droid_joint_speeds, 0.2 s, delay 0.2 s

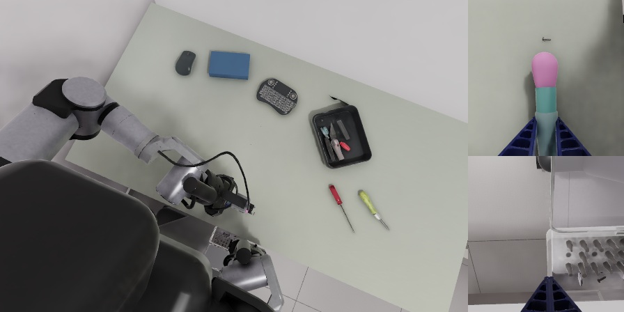R joints 32 -43 32 -134 -7 71 130, 58 -238 -41, 0 0 -100, 0 100 0, 2. L joints -66 22 -88 -107 49 54 74, 169 -134 35, -7 -48 -88, -100 4 6, 18. Camera 185 -142 885, 15 7 -99, 39 -92 0

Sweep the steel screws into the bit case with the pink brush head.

[0.00, 0.00, 0.00, 0.00, 0.00, 0.00, 0.00, 1.00, -0.01, 0.02, 0.04, 0.05, 0.06, -0.05, 0.04, 1.00]
